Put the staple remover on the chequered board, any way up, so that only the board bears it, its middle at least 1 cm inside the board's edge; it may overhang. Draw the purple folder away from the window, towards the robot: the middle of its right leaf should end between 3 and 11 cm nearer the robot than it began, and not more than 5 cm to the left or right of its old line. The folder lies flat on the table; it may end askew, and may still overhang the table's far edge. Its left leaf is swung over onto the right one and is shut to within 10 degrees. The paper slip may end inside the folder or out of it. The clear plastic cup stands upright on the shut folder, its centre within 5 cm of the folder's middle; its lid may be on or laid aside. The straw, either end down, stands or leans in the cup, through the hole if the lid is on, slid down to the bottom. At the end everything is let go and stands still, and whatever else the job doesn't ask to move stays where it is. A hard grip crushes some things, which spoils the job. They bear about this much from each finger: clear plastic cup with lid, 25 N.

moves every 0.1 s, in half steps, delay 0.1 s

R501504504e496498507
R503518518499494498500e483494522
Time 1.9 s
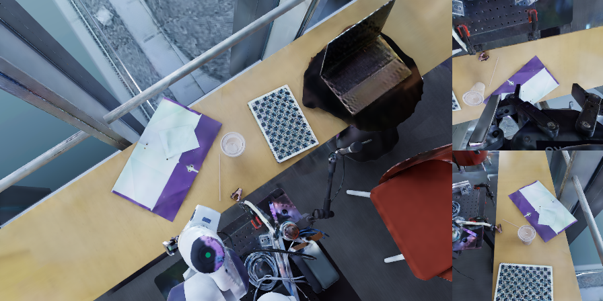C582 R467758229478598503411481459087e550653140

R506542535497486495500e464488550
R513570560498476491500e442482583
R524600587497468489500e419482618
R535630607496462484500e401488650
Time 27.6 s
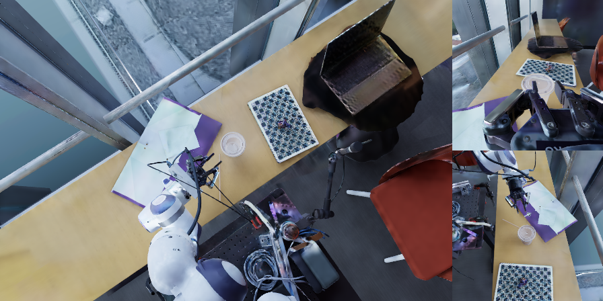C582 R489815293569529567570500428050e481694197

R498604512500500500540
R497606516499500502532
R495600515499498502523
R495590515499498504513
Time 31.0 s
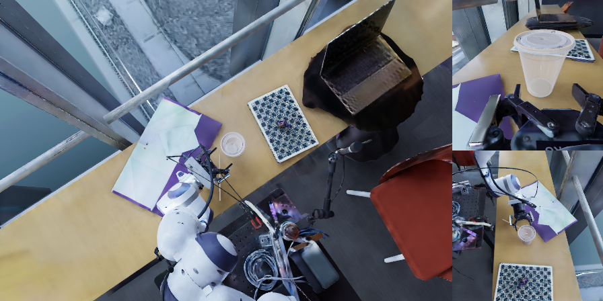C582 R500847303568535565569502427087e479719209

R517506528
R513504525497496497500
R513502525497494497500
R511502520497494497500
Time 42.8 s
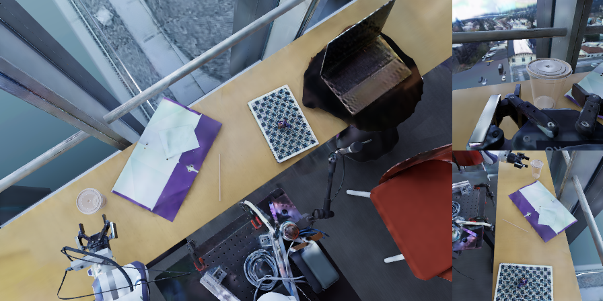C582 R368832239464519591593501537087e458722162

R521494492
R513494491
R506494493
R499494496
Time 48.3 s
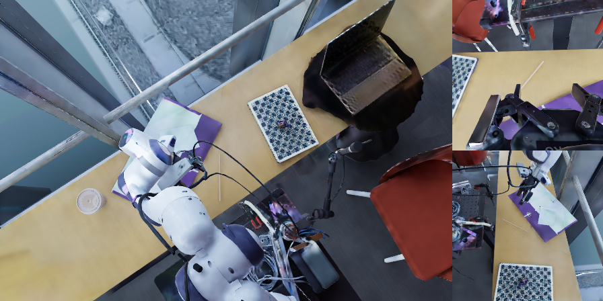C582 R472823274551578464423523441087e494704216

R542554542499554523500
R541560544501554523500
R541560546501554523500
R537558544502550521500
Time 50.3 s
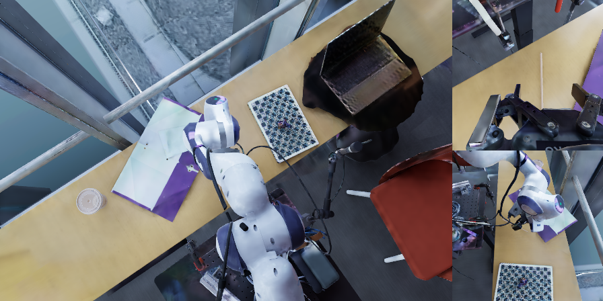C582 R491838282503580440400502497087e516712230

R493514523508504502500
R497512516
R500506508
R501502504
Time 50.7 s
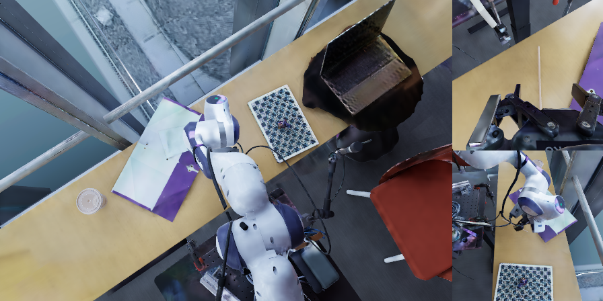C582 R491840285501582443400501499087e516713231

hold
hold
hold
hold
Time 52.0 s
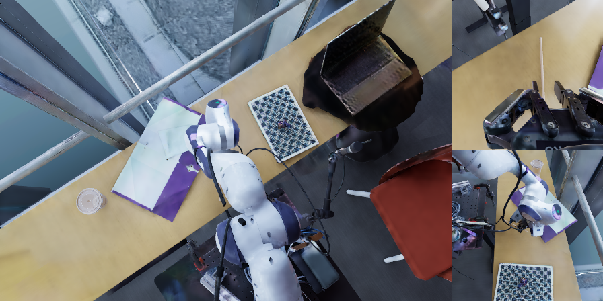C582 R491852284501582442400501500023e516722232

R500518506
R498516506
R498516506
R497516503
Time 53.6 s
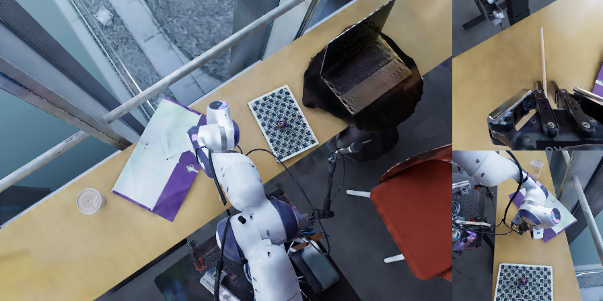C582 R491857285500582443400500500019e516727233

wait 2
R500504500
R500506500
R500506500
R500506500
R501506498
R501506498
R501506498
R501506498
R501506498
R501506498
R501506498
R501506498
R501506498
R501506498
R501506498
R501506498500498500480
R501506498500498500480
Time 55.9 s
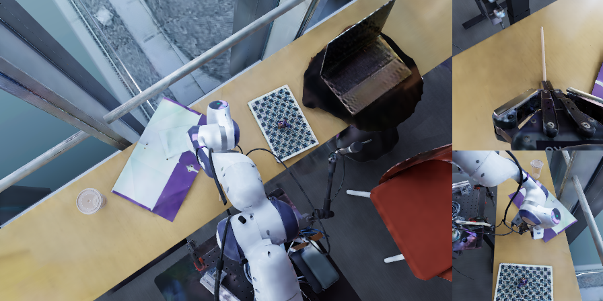C582 R491857285500582443400500499003e516726233

R501506498
R501506498
R501506498
R501506498
R501506498
R499476498
R499446498
R481420492506500500497
R466394488513498500497
R458394479515498498497
R461406470516500496497
R469424464514502496497
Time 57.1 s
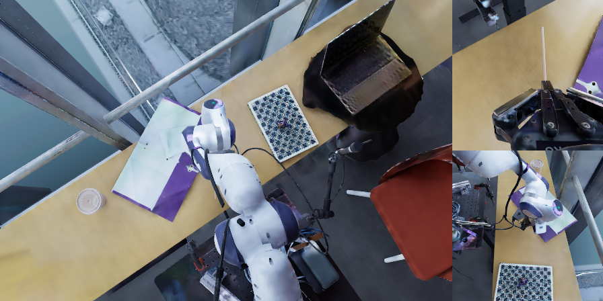C582 R483849287499586449400497497003e514718231

R482442463512504495497
R489452466510506495497
R497456470508506494497
R497458474507506496497
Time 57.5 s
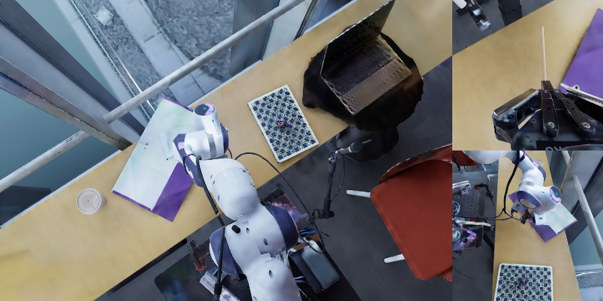C582 R479845284500589454400498496002e511710228

R496456478506506495497
R494456479506506495497
R494456479506506495497
R498460480506506495497
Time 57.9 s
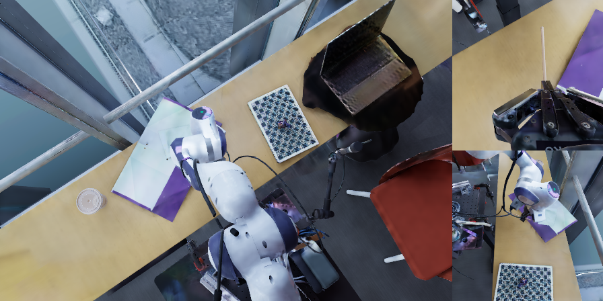C582 R477844284500590456400498496002e511707227

R503464482503506497497
R507466483501506496497
R510468486501506496497
R510468488501506496497
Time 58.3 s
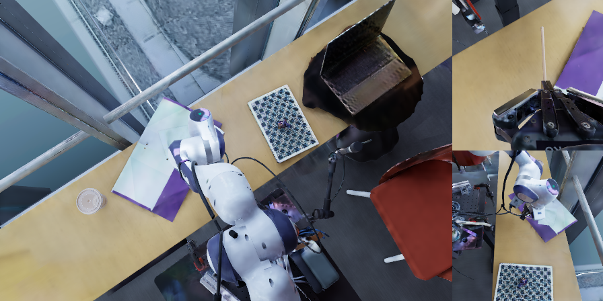C582 R476843283500590457400498496002e510705226

R510468488501506496497
R510470488501506496497
R507476490
R507488492
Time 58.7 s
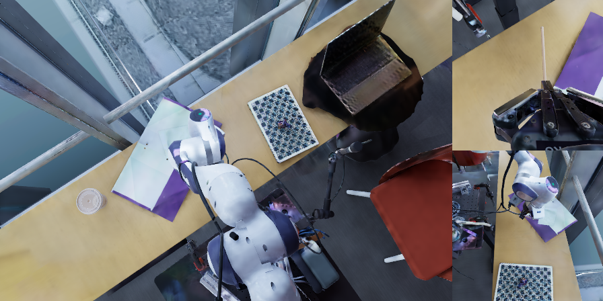C582 R477840282500590457400499498002e511703225

R506498493
R503504497
R500508500
R497506503
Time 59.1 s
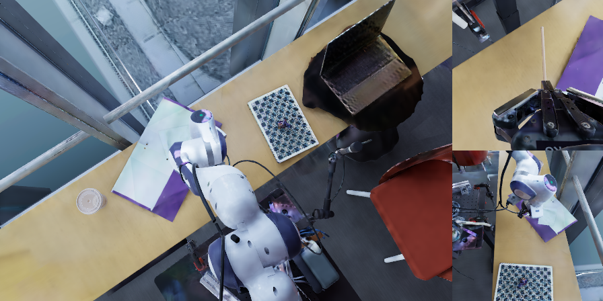C582 R478839281500590457400500499002e511700225

R496504505
R496504505
R496504505
R496504505
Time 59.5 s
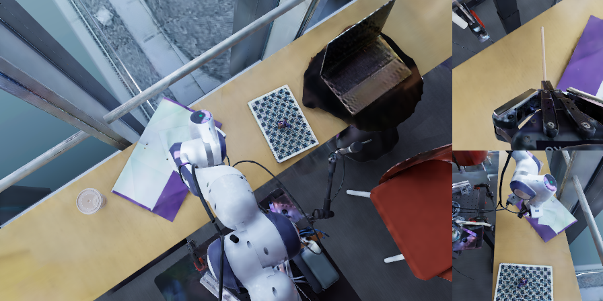C582 R478839281501590457400500499002e510700224

R496504505
R498504506
R471492500510498501497
R446478492518498501497
R427468480525498501497
R419454463527498502497
R421444456529498502497
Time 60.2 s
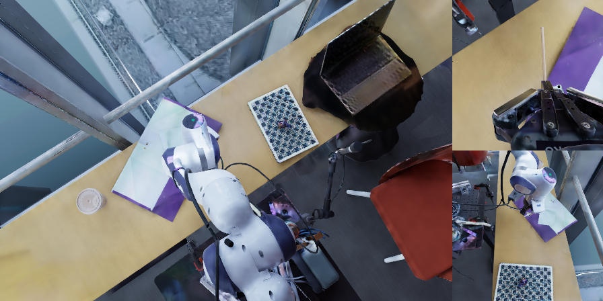C582 R465837282499595470400499497002e506696220

R430440454529498502497
R437438454529498500497
R439440453529498500497
R444442456528498498497
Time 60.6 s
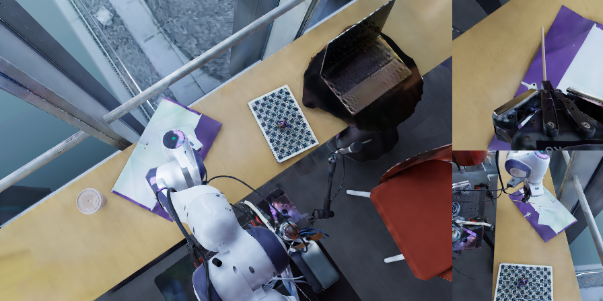C582 R453831278497598483400497497002e502689213

R444444456530496497497
R443446460530496497497
R444448462530496498497
R443448462530498498497
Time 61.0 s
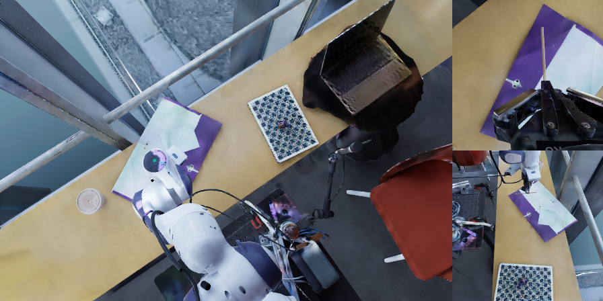C582 R439824274497600500400497496002e496683203

R444448464532498499497
R444448464530498498497
R442448464530496498497
R439448465530496498497
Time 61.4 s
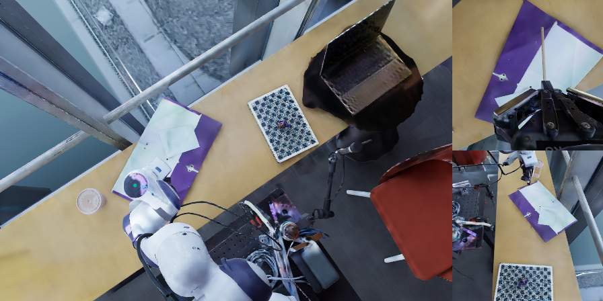C582 R427817270496599515400497495002e491680194

R441450468530496498497
R439452467532498499497
R436454468532498499497
R438456469530498498497
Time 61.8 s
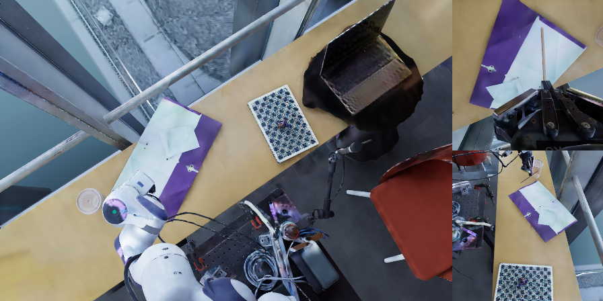C582 R415810266495595531400497494002e486679184

R436458470529496500497
R435458474530496498497
R433460480532496499497
R428462483532496499497
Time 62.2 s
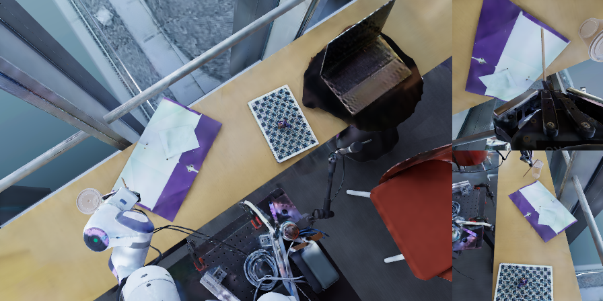C582 R404802261494589545400497492002e481679174

R421466485534496500497
R422470489532496499497
R421470491534498498497
R421470491535498496497
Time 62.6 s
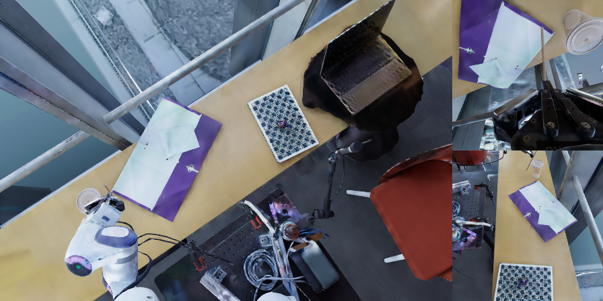C582 R391796257490582557401495490002e476682163

R423470492535500494497
R423468492535500494497
R423466494535500494497
R426466495535500494497
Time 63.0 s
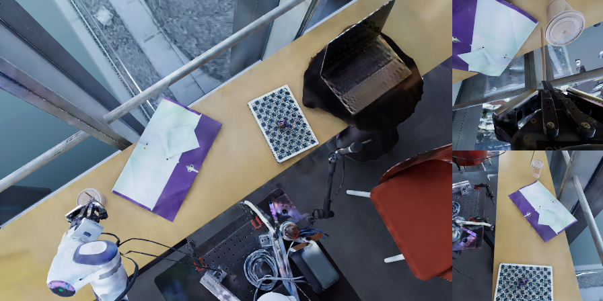C582 R378790253489572568401495488002e471687155

R451480504527502493497
R455488503527502493497
R460496507525502493497
R460498507525502493497
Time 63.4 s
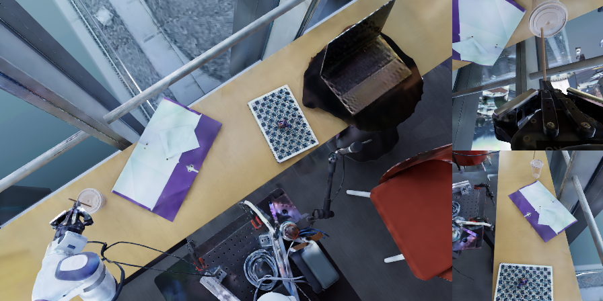C582 R371787251488566575401496488002e468692151

R463500504523502492497
R475502505519502493497
R489510509515502492497
R500518513511502493497
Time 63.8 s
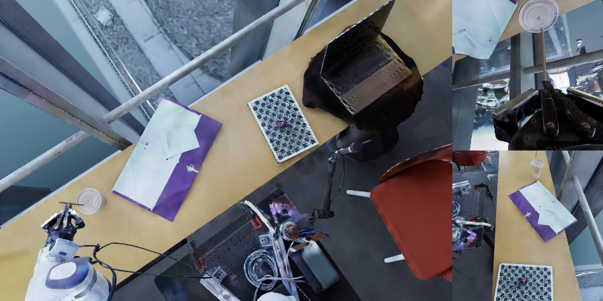C582 R365786250488560579401497487002e466697148

R506522514509502492497
R509524513509502492497
R509526513506502493497
R509526511506502493497
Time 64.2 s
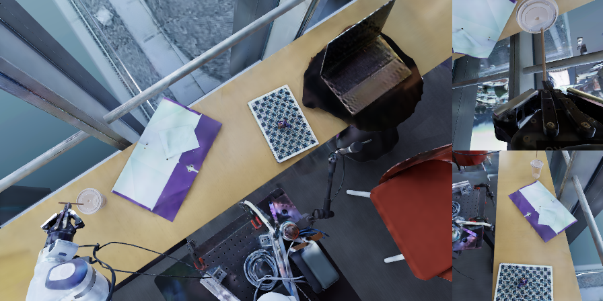C582 R365789250488559580401497487002e464700148

R509522511506502493497
R507516511506502493497
R507512512504502493497
R507508512504502493497
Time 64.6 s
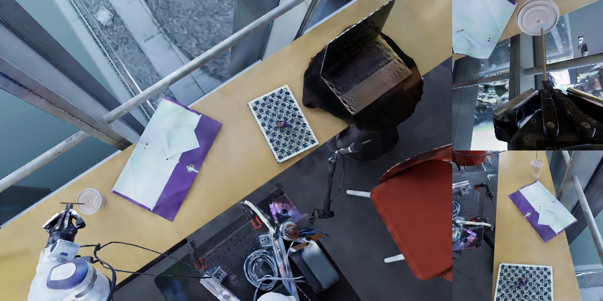C582 R365790250488559580401497487002e464701148

R509508511504502493497
R511508512504502493497
R509510511504502495497
R506508508
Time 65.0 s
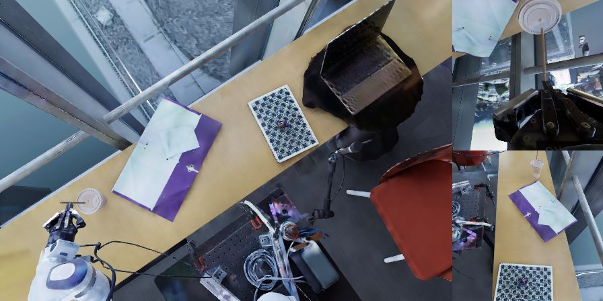C582 R366791251490557581401500488002e464702148

R501506502
R499504498
R499502496
R499500496
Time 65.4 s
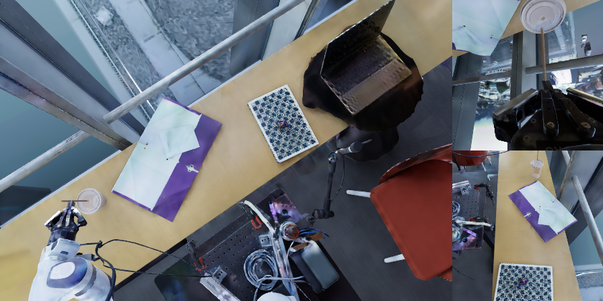C582 R366791252491557582401500488002e463703148

hold
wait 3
R502512501
R501524502
R499524502
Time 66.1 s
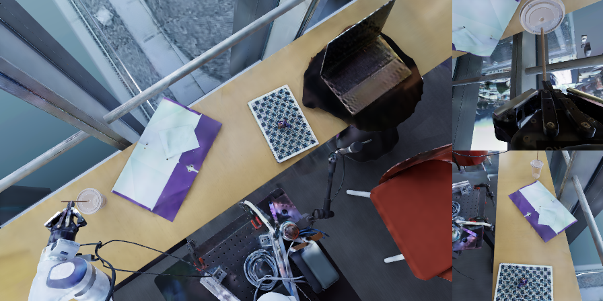C582 R366792252491557581401500489002e463703149

R499522504
R497520503
R495518503
R493518502
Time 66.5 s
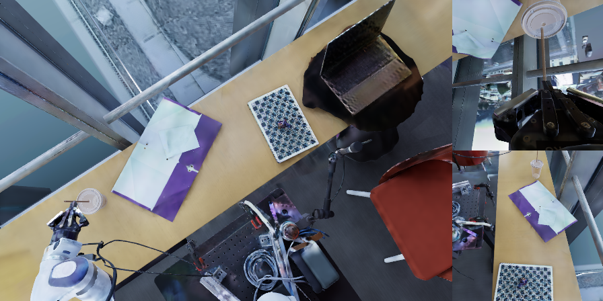C582 R367795252492558581401501489002e463704149

R493516502
R493514504
R493512504
R493512504
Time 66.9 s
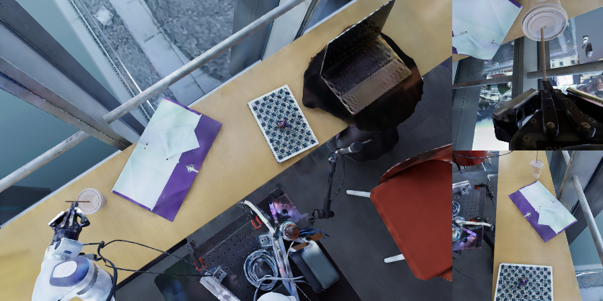C582 R367797252492558581401501490002e462705149

R493514502
R491514502
R491516502
R493520502
R493520502
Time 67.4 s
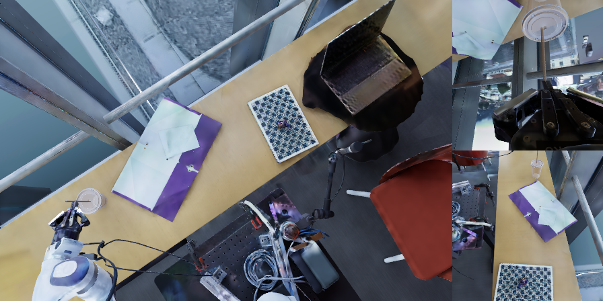C582 R366797252492557582401501489002e462706149

R493520502
R494520500
R496520501
R496518501
R493514502
R493508502
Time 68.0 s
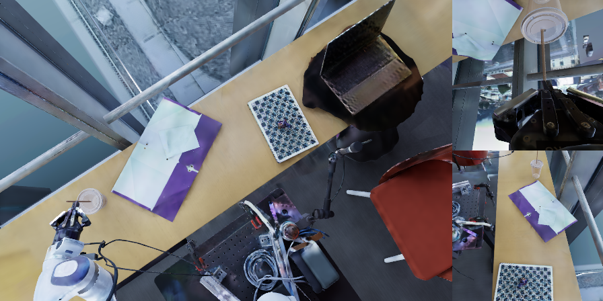C582 R367800252492557582401501490002e462707149

R491502502
R493498502
R498496501
R499496502
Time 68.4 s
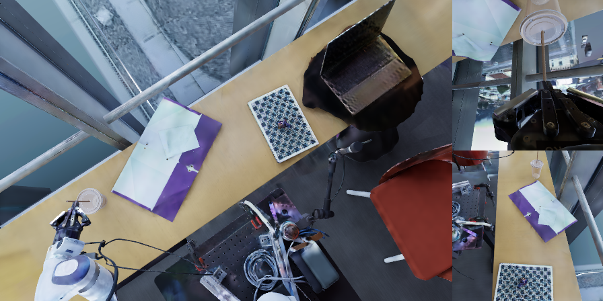C582 R366800252491557581401500489002e461708150

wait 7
R503500497
R503518497
R503538497
R503554497
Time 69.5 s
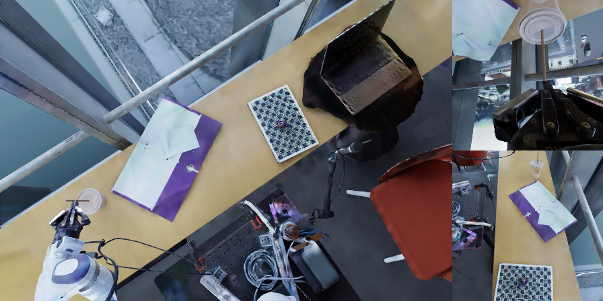C582 R366801252490557581401500488002e461709150

R501566496
R497568495
R493568496
R491568495
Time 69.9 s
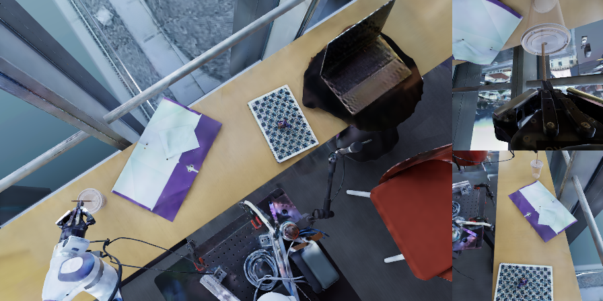C582 R367810252491557582401501488002e460714149

R489568497
R488568498
R487566500
R489558503
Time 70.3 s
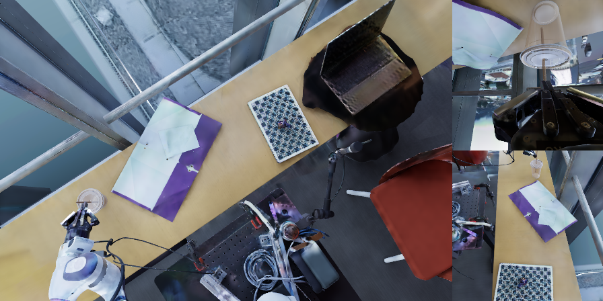C582 R367818251491556582401502488002e459720149

R489552503
R489536503497500503540
R489524501497500503540
R489514501497502503540
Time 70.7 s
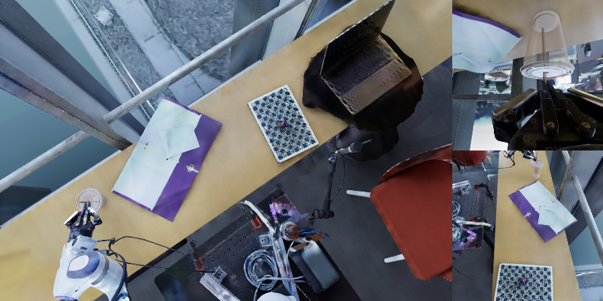C582 R367824251491556582401502487014e458724150

R492510500497502503530
R494510500497502503520
R496510501498502501511
R496510501
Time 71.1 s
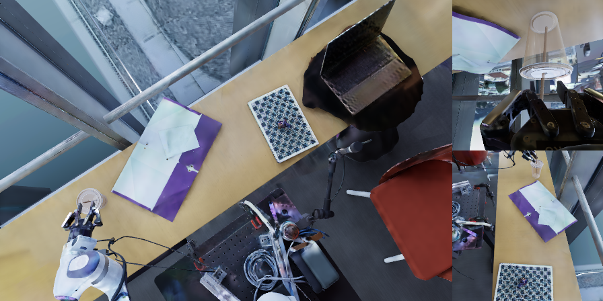C582 R366824251490557582401501488044e458724151

R498508501
hold
hold
hold
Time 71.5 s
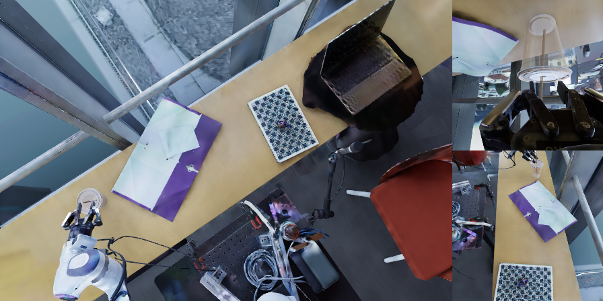C582 R366825251490558581401500488044e458725152

R502496499
R504496499
R504496499
R507490477500500500525
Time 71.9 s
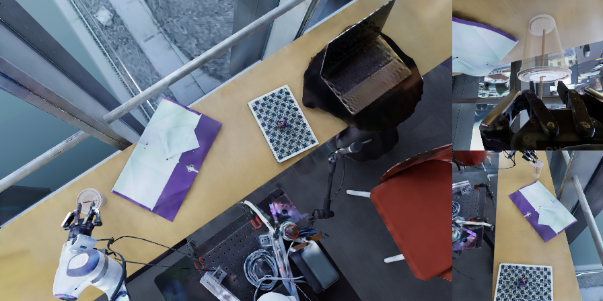C582 R366825251490557581401500488046e458725151

R508484452500500500525
R512474433500500500522
R520464420501502498513
R527446425
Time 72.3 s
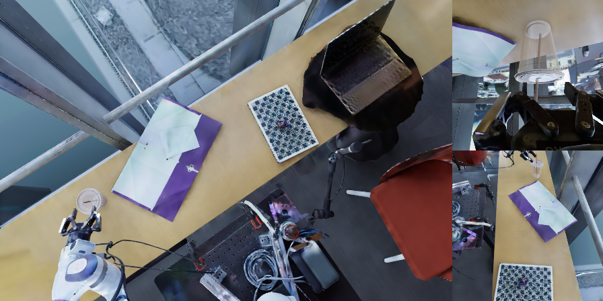C582 R364825244489557581401500487069e458723148

R530432434
R533422445
R535418452
R534438469
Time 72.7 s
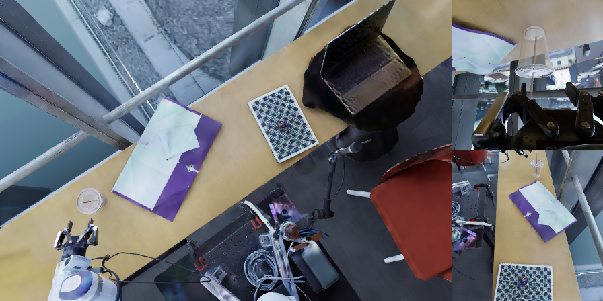C582 R364816235490557582401500488070e460717142

R533458481
R531478493
R529486500
R525488501
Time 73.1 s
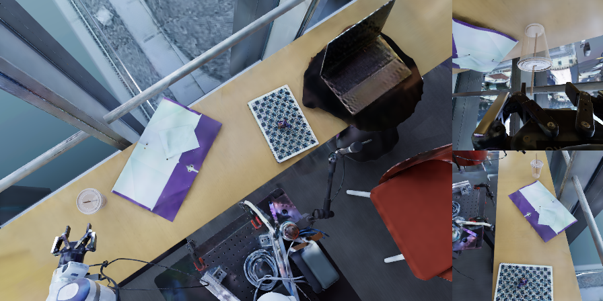C582 R366813233491557582401500489070e462712139

R521488500
R515486498
R509490497
R503494497
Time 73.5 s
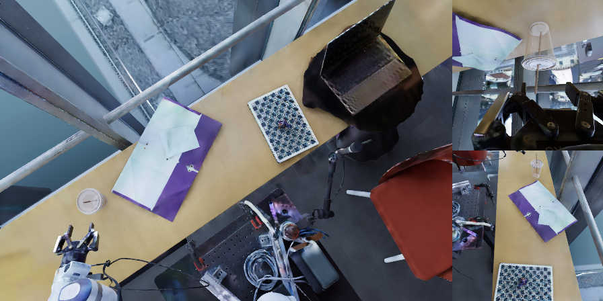C582 R368811233492557582401501489070e462711138

hold
R496502501
R495504503
R495504503
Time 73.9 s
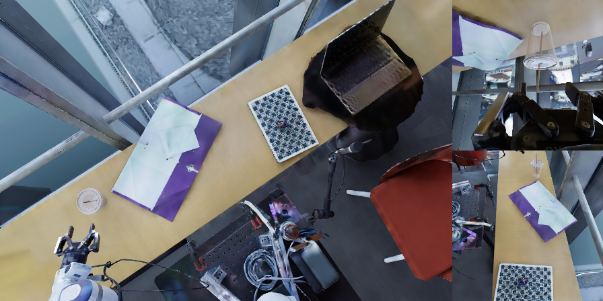C582 R369811232491557582401501489070e463709138

R495504503
R495502503
R495502503
R495502503
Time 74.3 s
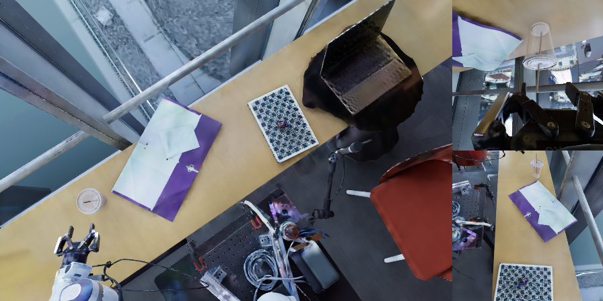C582 R369811232491557581401501488070e463709138

R495502503
R495502503
R499504504501498498500e497504503
R506510508500496492500e498506506
R518520516499494481500e497506511
R534532525499492468500e495508517
R552544530497488455500e493508525
R566554532494486444500e493506531
